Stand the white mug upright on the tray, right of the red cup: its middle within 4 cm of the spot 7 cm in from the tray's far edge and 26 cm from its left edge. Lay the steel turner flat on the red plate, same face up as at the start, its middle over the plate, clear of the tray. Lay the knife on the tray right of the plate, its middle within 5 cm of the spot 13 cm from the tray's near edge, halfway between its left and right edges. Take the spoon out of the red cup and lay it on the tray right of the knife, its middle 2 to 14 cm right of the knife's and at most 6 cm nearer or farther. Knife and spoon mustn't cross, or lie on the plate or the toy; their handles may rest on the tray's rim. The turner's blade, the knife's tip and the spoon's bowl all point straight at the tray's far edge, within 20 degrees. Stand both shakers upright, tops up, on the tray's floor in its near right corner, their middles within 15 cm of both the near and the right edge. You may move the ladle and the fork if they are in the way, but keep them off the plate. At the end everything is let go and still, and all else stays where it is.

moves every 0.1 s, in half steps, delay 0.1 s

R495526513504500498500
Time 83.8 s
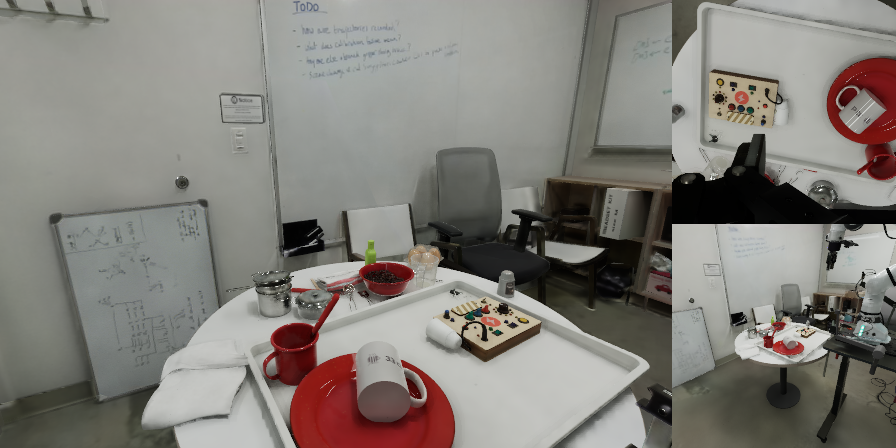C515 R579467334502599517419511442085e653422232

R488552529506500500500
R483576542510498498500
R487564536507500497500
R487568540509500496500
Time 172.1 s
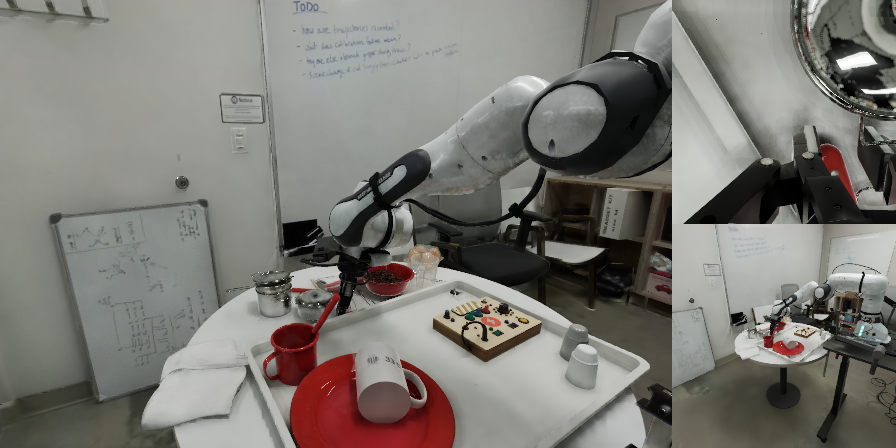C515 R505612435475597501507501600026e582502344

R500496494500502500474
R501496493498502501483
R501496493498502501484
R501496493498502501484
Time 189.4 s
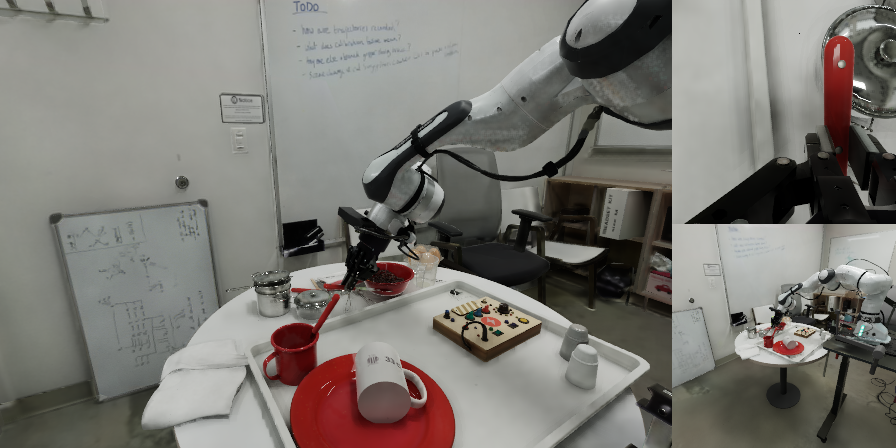C515 R508591435449586490463489592013e599480355

R501448478e494430490
R509470485
R514484492
R514488496
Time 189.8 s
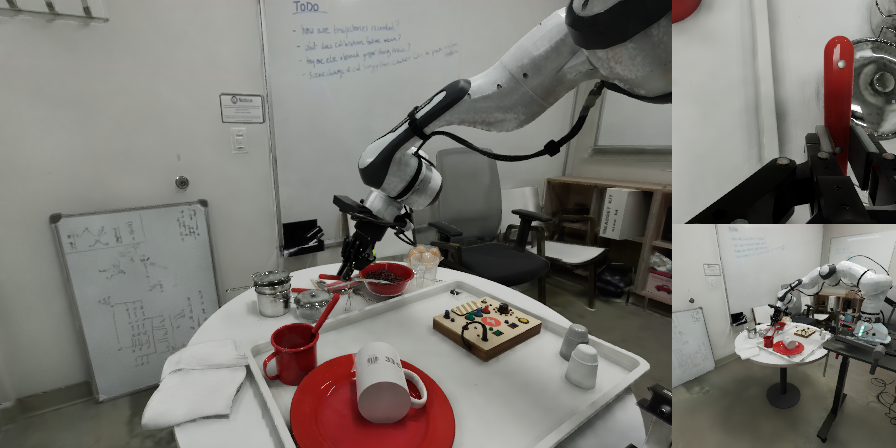C515 R507586432450586489463490592013e598474354

R510486498
R506484500
R502484499
R499490498
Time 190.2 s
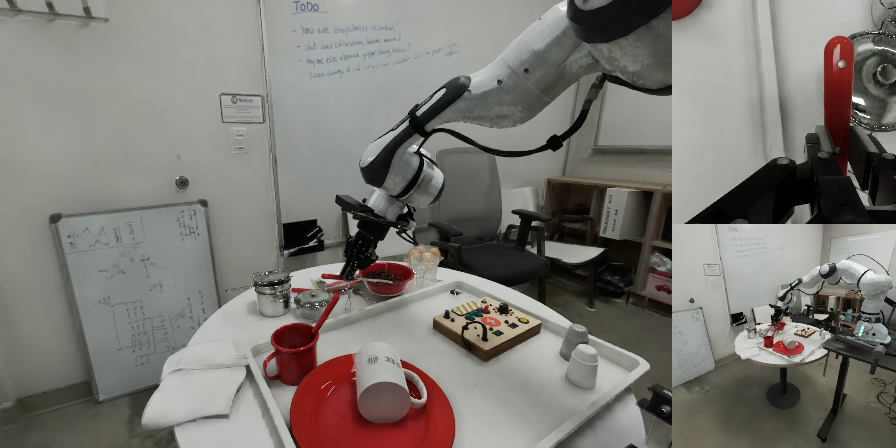C515 R508584432451586490465491593013e598471354

hold
R499504498
R500506500
R498506501
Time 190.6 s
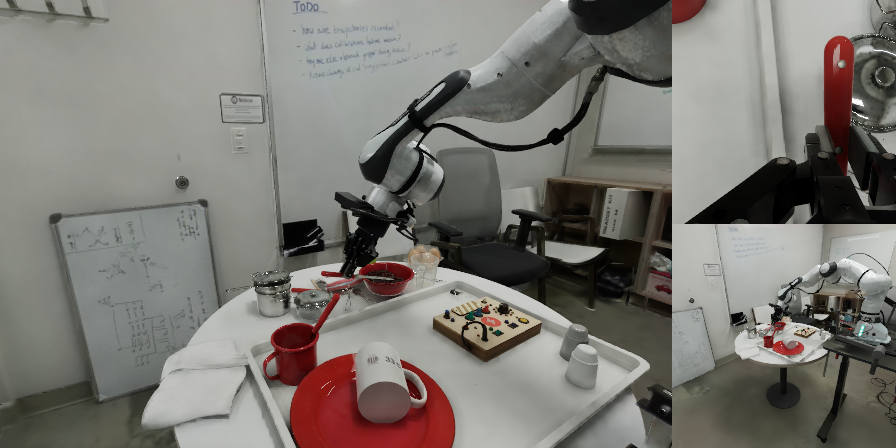C515 R509584432451587490464491593013e598470353

R497504503
R497502503
R497502503
R497502503
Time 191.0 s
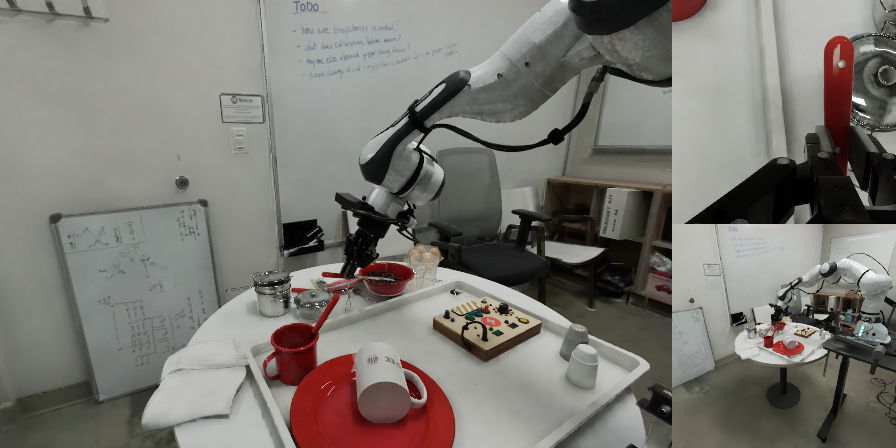C515 R509584432451587490464491593013e598470353

R497502503
R497502503
R497502503
R497502503
R497502503
R497502503
R497502503
R497500503
R497500503
R496498502
hold
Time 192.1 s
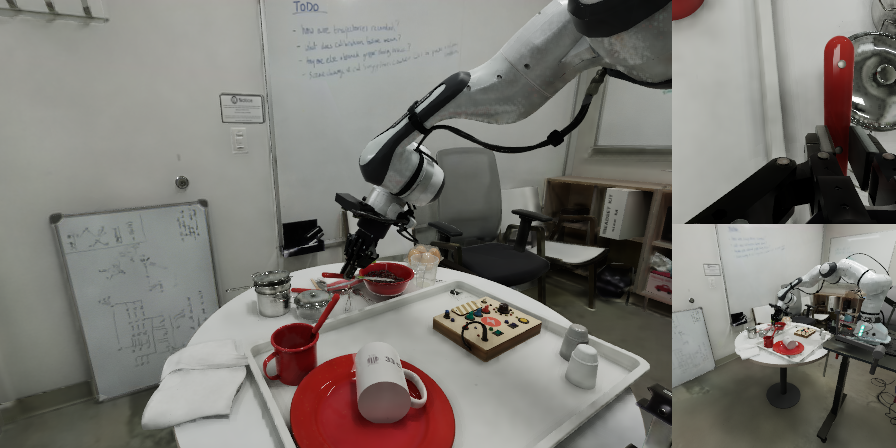C515 R508584432451586490464490593013e598470353

hold
hold
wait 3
R520500474502486499490
R537498450506470498490
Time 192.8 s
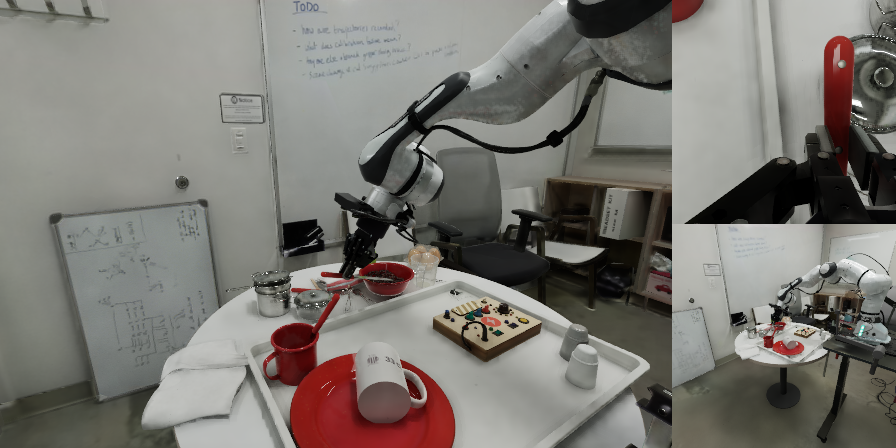C515 R508584432450586490463490592013e599470354

R540498446506470498490
R555494429506464493490
R565486416507460491490
R559484423507464491490
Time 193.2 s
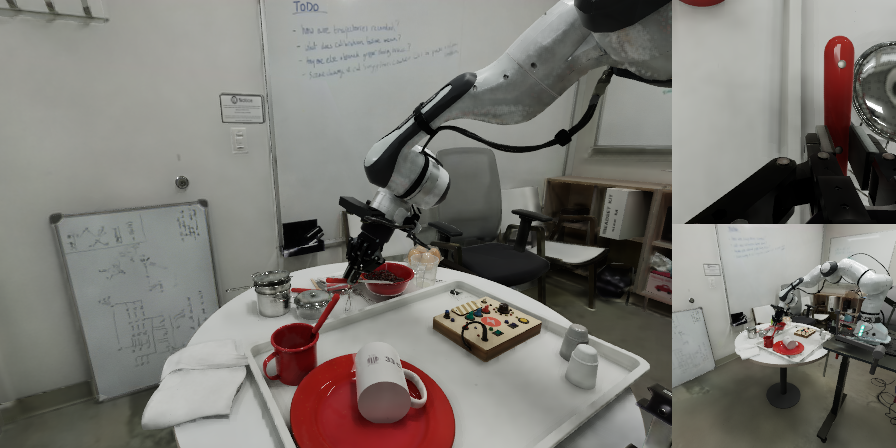C515 R512586426451586485449486585013e602468354

R566480414507462491490
R574482408509458490490
R568484419506464489490
R574486413508462488490
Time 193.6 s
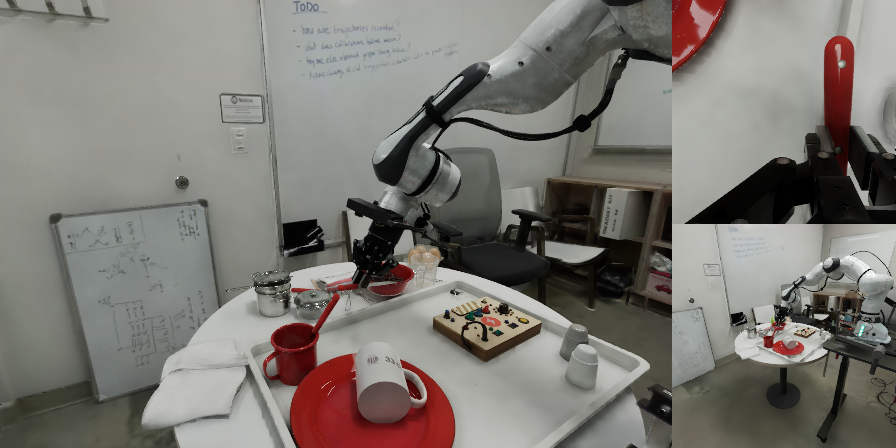C515 R517585417455587479435484574013e606461354

R577486409511458489490
R568486419509464490490
R573488415509462490490
R578492413511458489490
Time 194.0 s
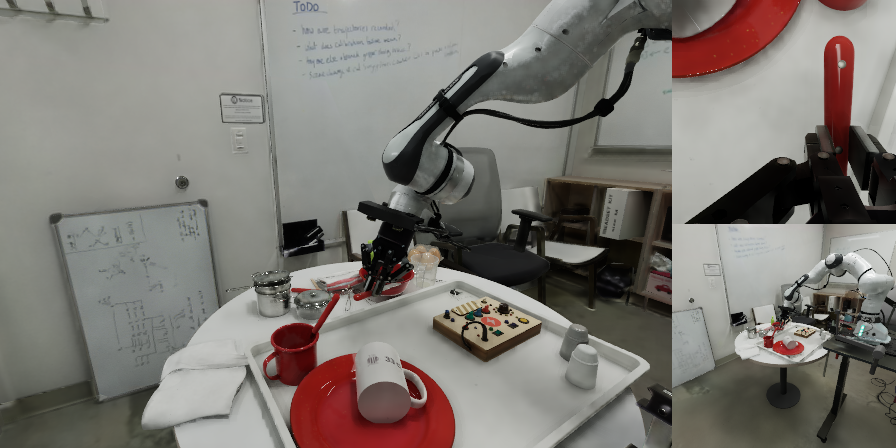C515 R523585409459588475424482563013e609456353

R570492423509464490490
R574496419511462489490
R577498415511458491490e513432469
R569496427511466491490
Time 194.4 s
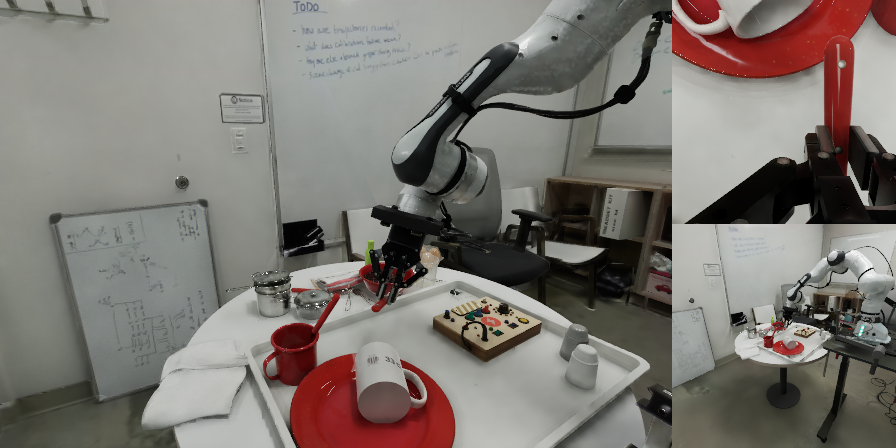C515 R530586399466589471413481545013e612451351

R576500423511462491490
R583504419512460488490
R577502431512466488490
R582506426512464488490
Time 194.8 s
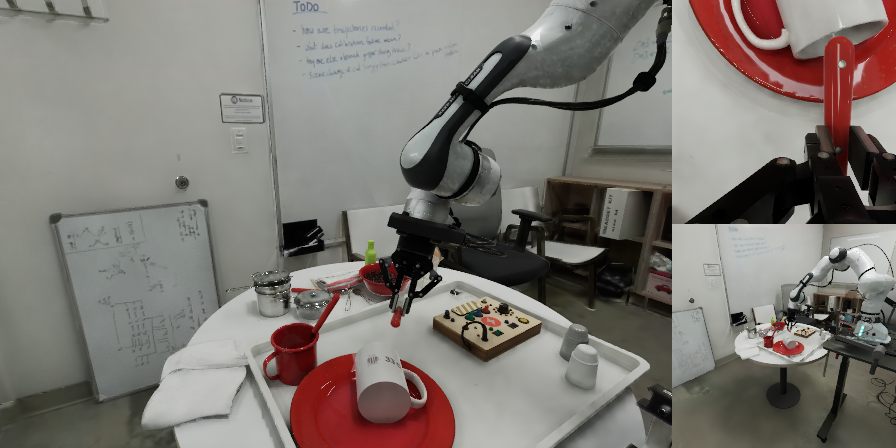C515 R536588390472590468406480528013e613446349

R587510422514460487490
R580508432512464488490
R583510428513462490490
R584512426513460490490
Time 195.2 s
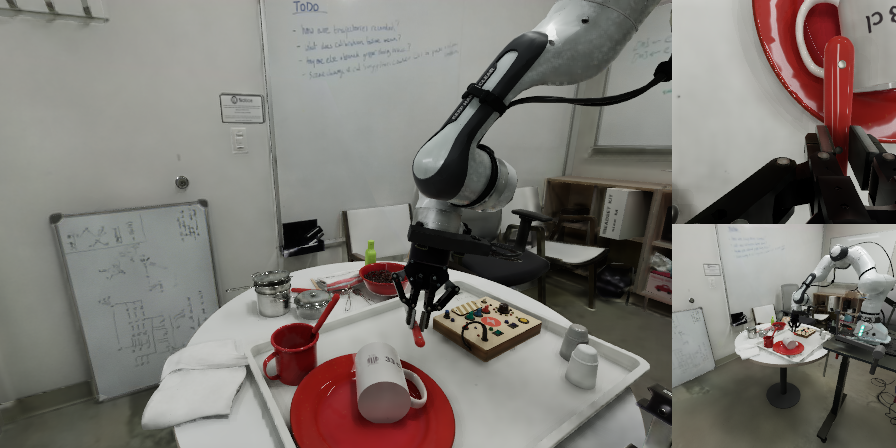C515 R542591381478592468402481511013e613443348

R579510434511464491490
R582514431513462490490
R585516428513460490490
R577512435513464490490
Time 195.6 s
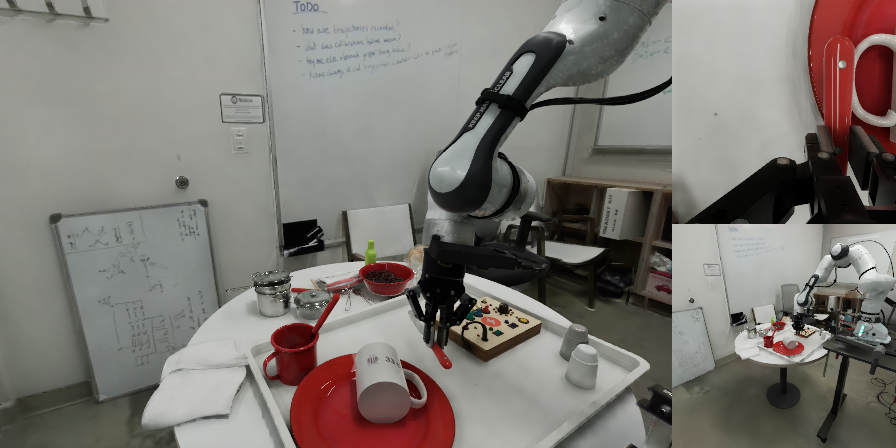C515 R549594372485594468402482492013e613442347

R577514431513462490490
R578514428514460492490
R571510437514464492490
R573512437514462492490
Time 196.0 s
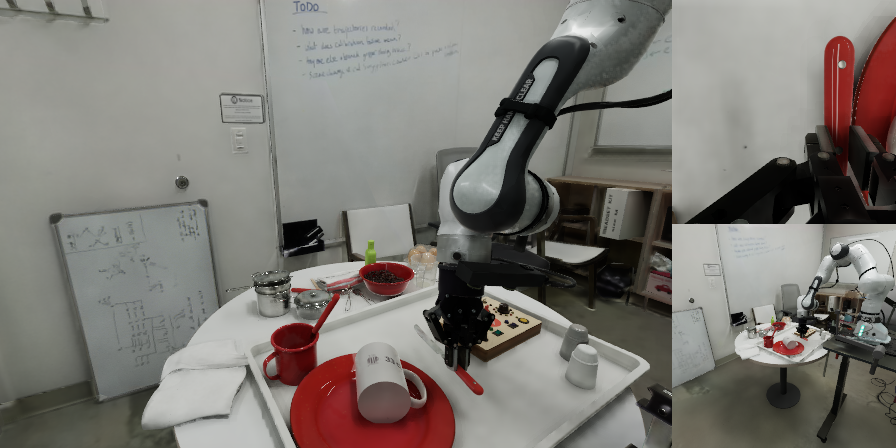C515 R556599363492595470405483474013e612441346

R569512443514464492490
R566510446512464493490
R555514460510476492490
R543516473508484494490
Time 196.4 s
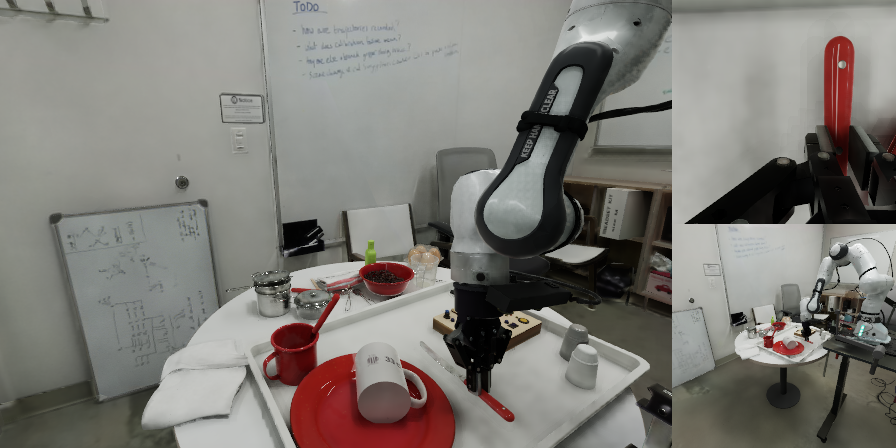C515 R561603355498596472410486459013e609440345

R535516485507492495490
R530518489505494496490
R528520488503496497490
R524516490
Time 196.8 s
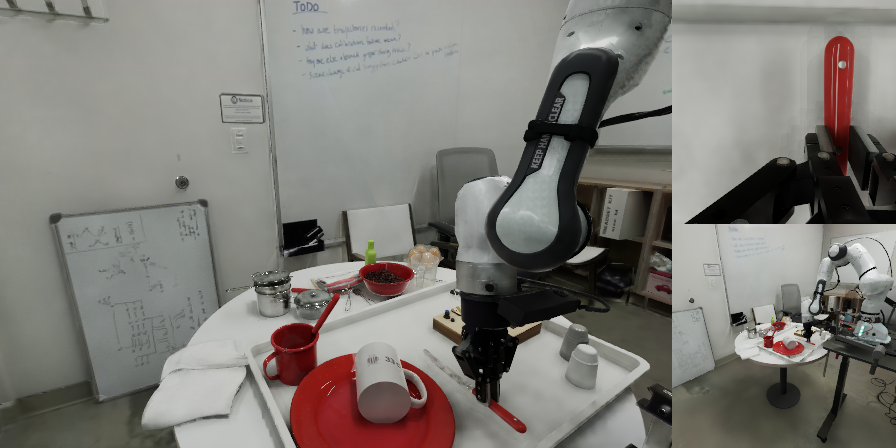C515 R563606354499596474411488457013e607441345

R520518491
R519518494
R518520497
R517518499
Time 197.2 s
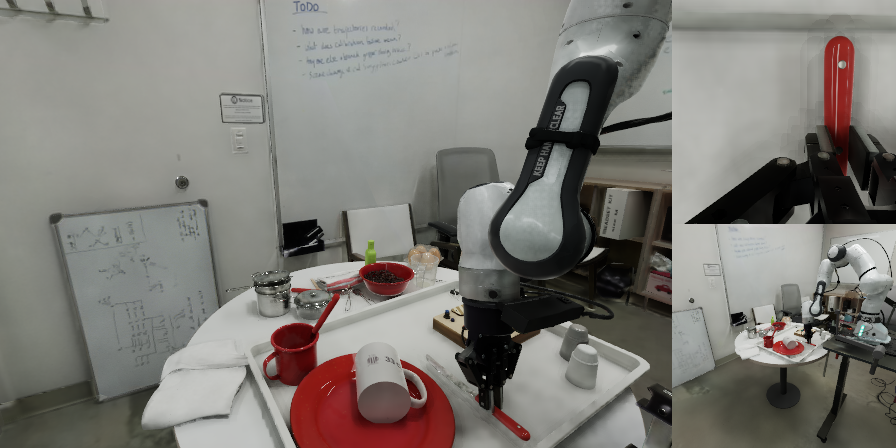C515 R564608353499596473411487457013e607443346

R515514500
R515510500
R515506500
R516504502506498498490
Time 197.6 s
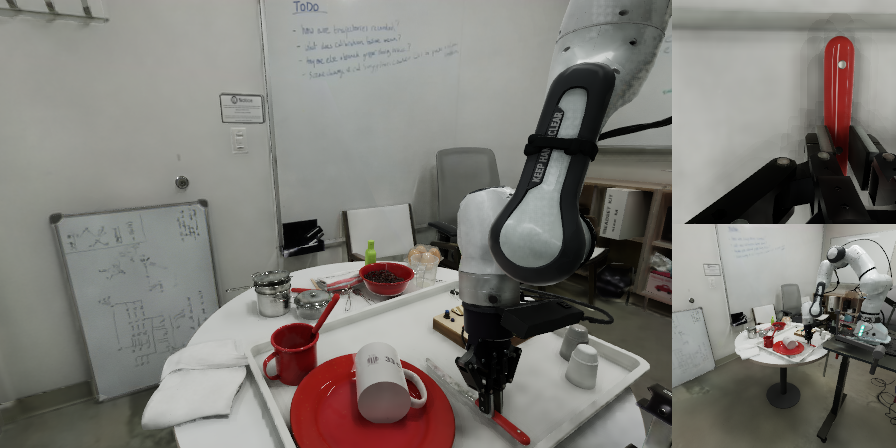C515 R564609353499596474411487456013e606444346

R515502500
R509500496
R506498493
R503496492
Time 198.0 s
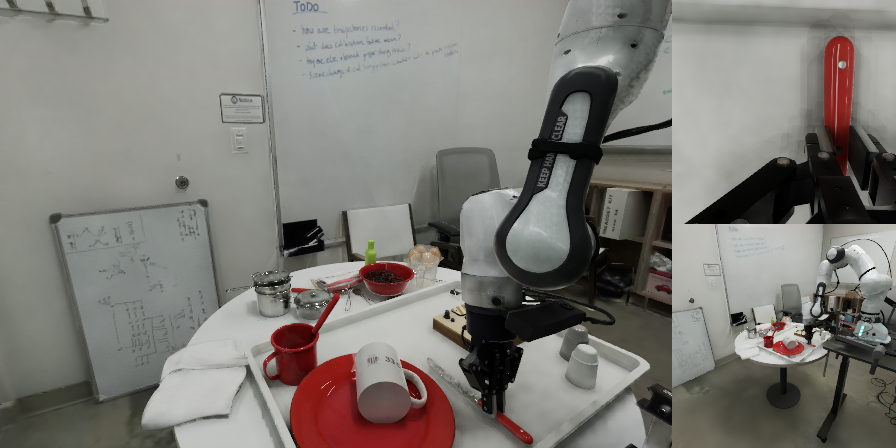C515 R566610354500597475412489455013e605444346

R502496495
R501494497
R502494499
R503494501
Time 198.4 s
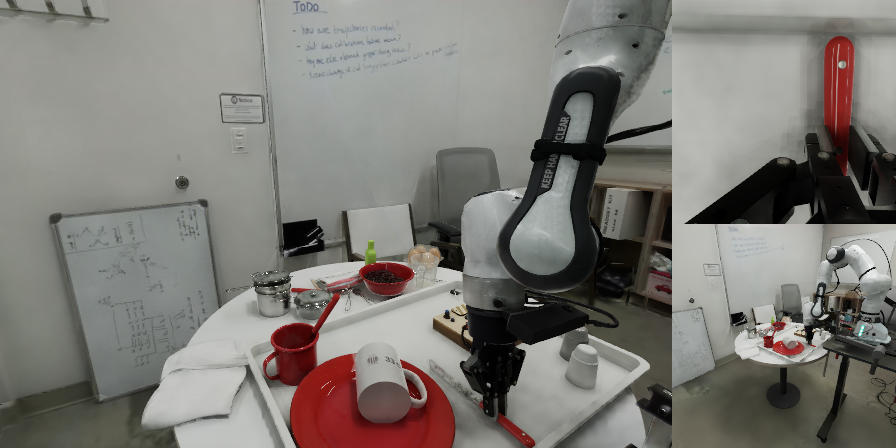C515 R566610353500597475411489456013e605444346

R503494501
R501494502
R501494502
R501496502
hold
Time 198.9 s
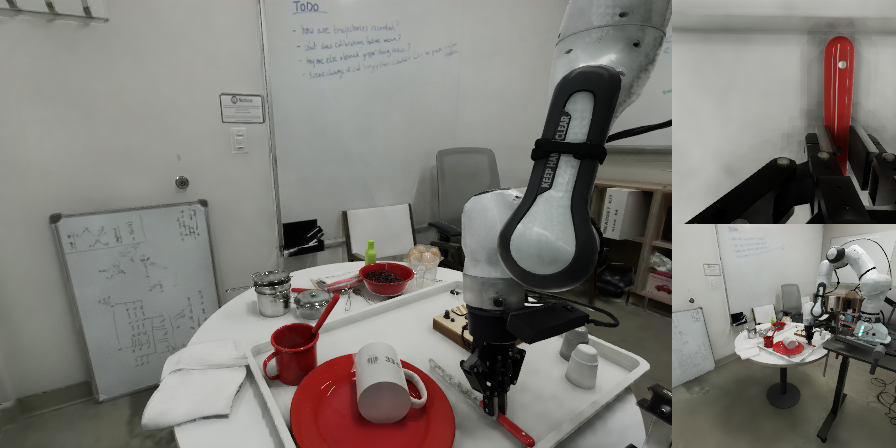C515 R566610353500597476411489456013e605444346

hold
hold
hold
hold
R502500499497500499515
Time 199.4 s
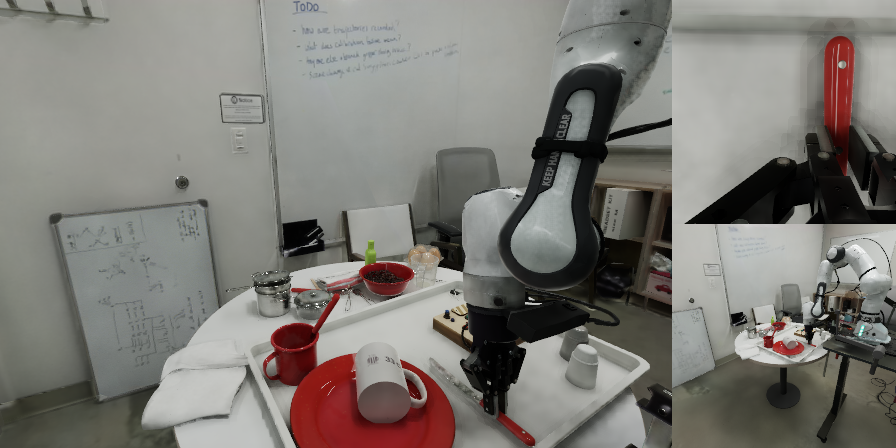C515 R566610353500597476411489456013e605444346

R502500499497500499515
R502500499497500499515
R502500499497500499508
hold
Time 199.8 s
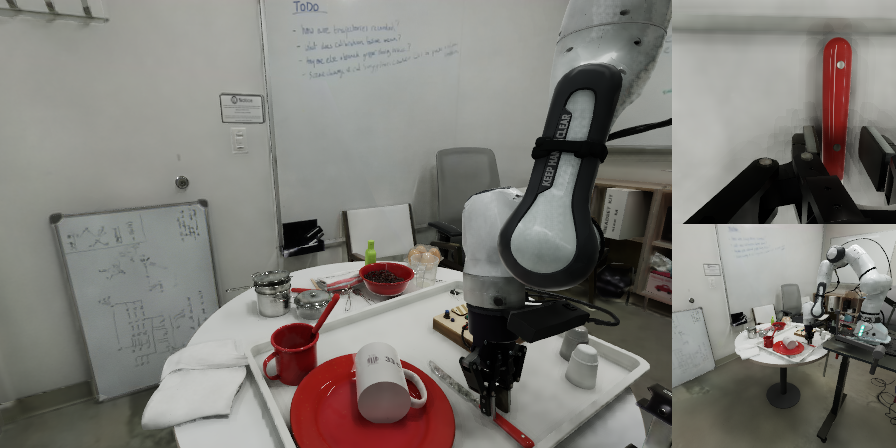C515 R566610353500597476411489456028e605444346

hold
hold
R497500503
R494500502
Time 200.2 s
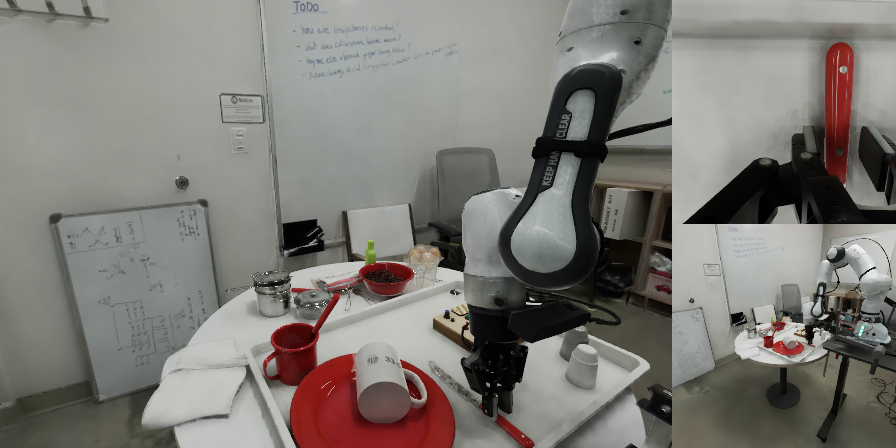C515 R567610353501597475411490456028e606443346

R494500502
R496500502
R495472504
R497442508
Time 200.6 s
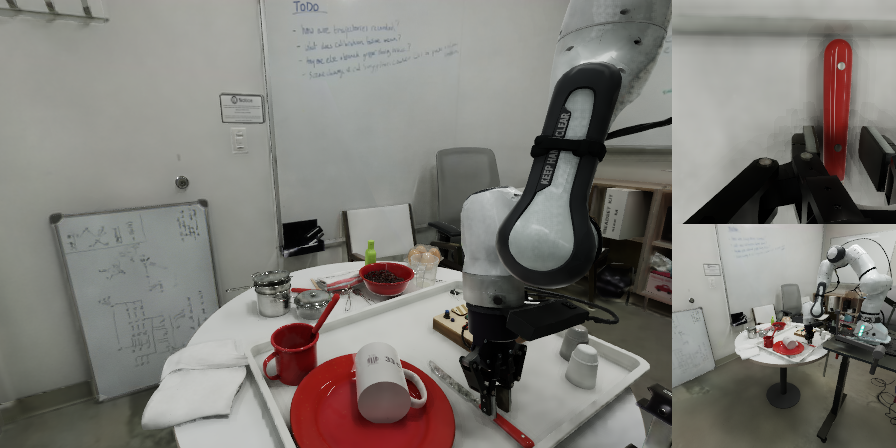C515 R566609353501597475411489456028e606442345

R486422513501492497500
R476412515503484492500
R459418511503470486500
R440430508505460481500
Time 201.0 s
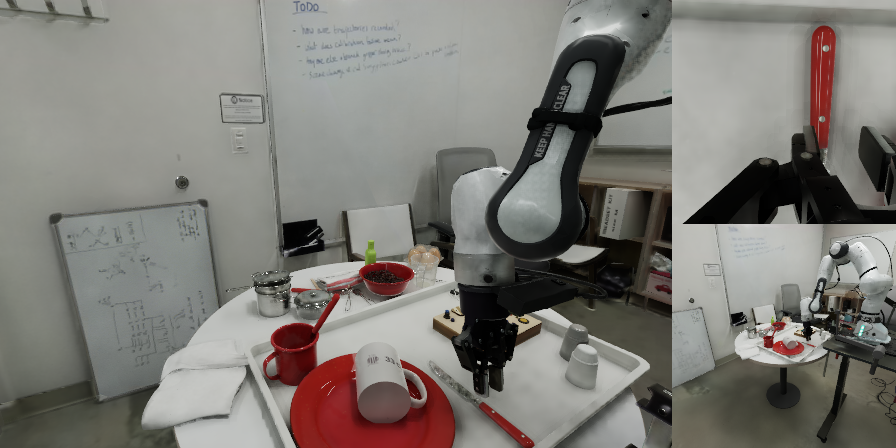C515 R563599356505597475413492451028e606437341

R427440511506452478500
R418450517506448478500
R416456522506448478500
R419460530506448478500
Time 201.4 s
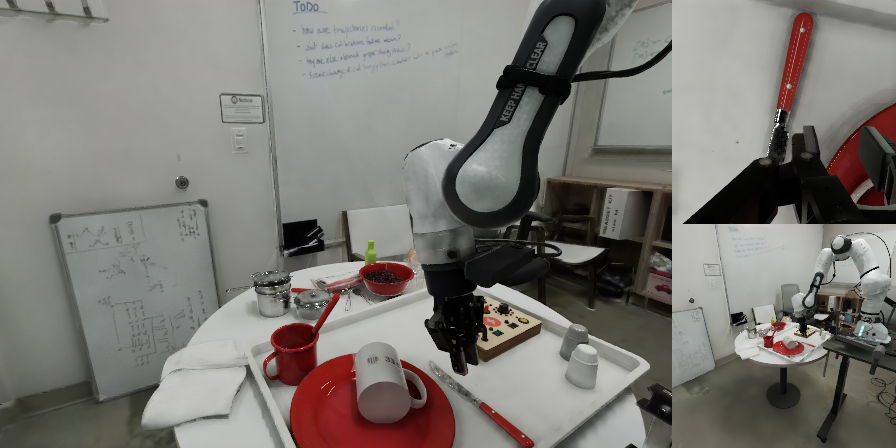C515 R551589357521596480426502433028e599432335

R420464531505448476500
R418468532505448476500
R414474532503448477500
R409484532503448477500
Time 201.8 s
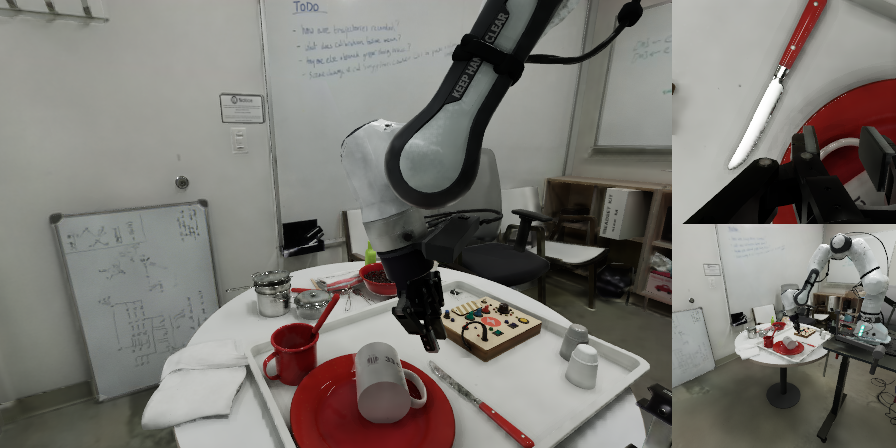C515 R540580361536593490445513417028e590433330

R408492530501448478512
R407500531501448478512
R405504531501448476510
R405506531501448476500
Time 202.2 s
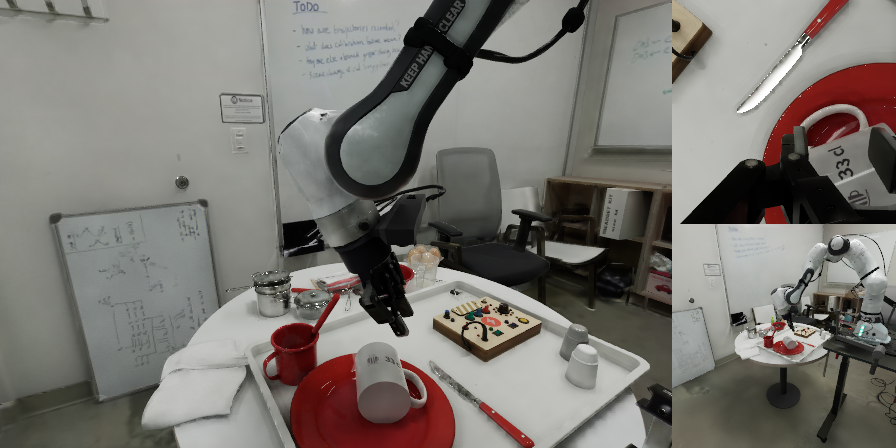C515 R528574364548588502469519407041e581438327

R403510532501448476500
R401514533503448475500
R402518535503448475500
R400520536503448475500
